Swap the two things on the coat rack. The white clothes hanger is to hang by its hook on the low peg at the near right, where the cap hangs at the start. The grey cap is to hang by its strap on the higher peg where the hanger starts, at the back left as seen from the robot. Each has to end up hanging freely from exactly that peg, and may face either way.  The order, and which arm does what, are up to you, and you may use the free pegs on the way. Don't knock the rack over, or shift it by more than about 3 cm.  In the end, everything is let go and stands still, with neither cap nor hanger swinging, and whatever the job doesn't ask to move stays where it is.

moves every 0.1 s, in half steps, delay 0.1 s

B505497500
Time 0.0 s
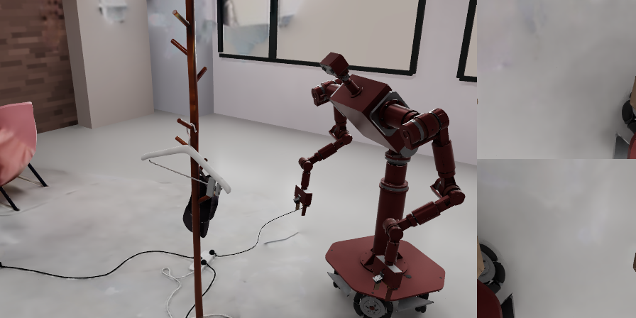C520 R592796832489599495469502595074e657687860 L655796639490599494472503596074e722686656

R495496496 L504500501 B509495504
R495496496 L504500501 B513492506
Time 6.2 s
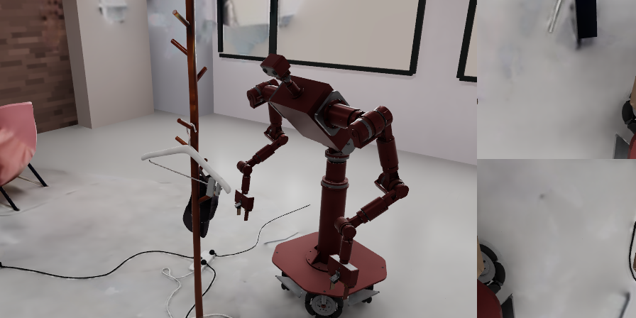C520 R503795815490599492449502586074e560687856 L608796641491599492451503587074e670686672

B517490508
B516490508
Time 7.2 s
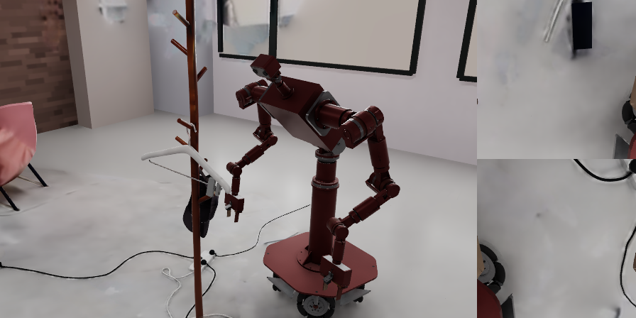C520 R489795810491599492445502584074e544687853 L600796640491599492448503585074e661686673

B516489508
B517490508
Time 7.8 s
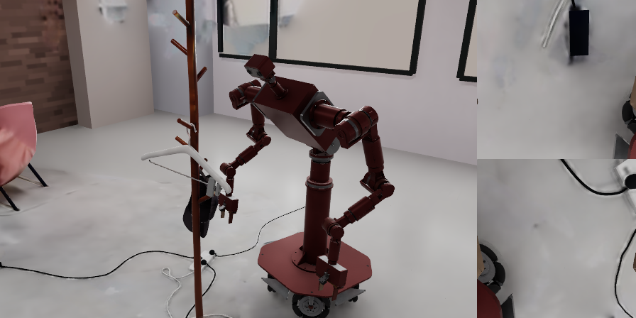C520 R479795806491599492443502582074e534687851 L595796639492599491446503584074e655686674

B516490508
B516490508
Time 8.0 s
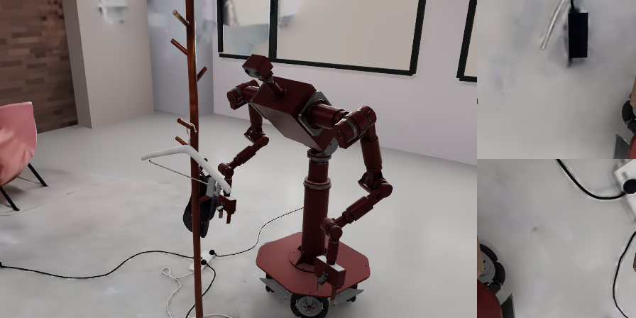C520 R477795805491599492443502582074e532687851 L594796639492599491445503584074e653686674

B516490508
B516490508
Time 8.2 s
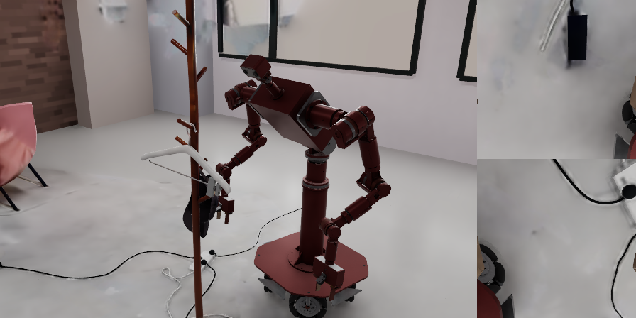C520 R474795804491599492442502582074e529687850 L592796638492599491445503583074e652686675

B516490508
B516490508
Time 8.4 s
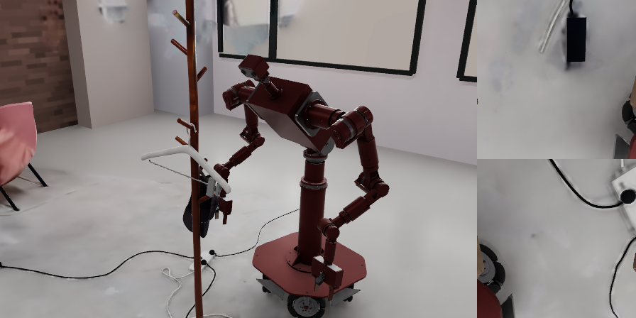C520 R472795803491599492442502581074e525687849 L591796638492599491444503583074e650686675

B516490508
B516490508
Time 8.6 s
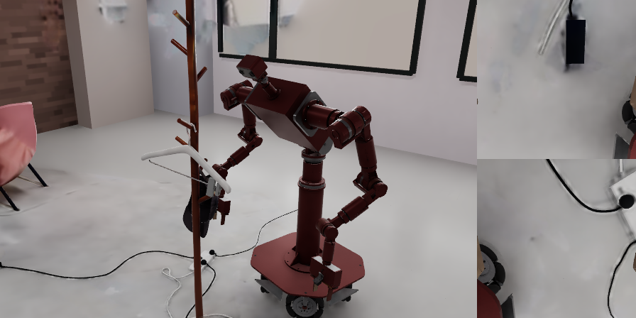C520 R468795801491599492441502581074e522687848 L589796638492599491443503582074e648686675

B516490507
B516490507
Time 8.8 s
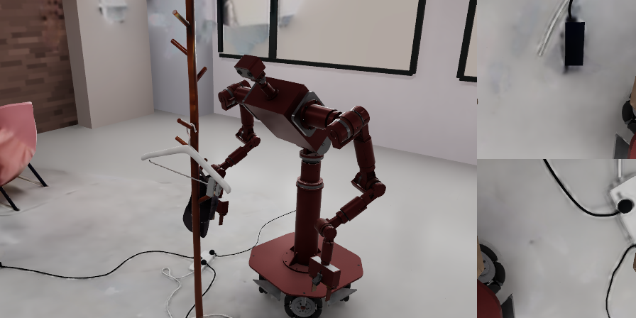C520 R465795800491599492440502580074e518687847 L587796638492599491443503582074e646686675

B516490508
B516489508
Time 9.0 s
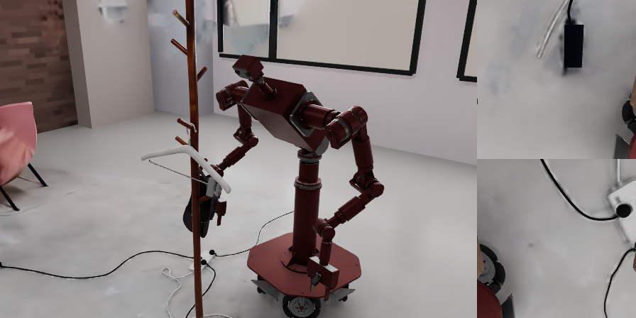C520 R463795799491599492440502580074e515687846 L586796637492599491442503581074e644686675

B516489508
B516490508
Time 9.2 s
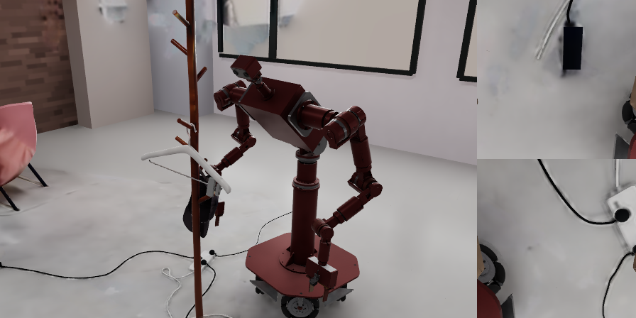C520 R460795798491599491439502579074e512687846 L584796637492599491441503581074e642686675

B517490508
B517490508
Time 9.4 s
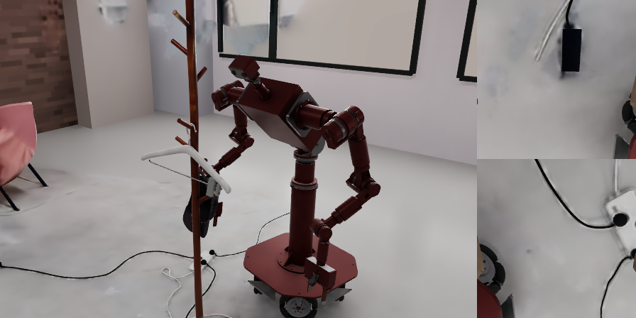C520 R457795796491599491438502579074e509687845 L583796637492599491441503581074e640686675

B516490508
B516490508
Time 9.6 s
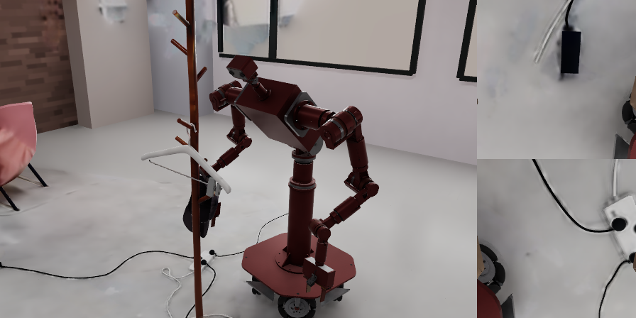C520 R455795795491599491438502578074e507687844 L582796636492599491440503580074e639686675

B516490507
B516490507
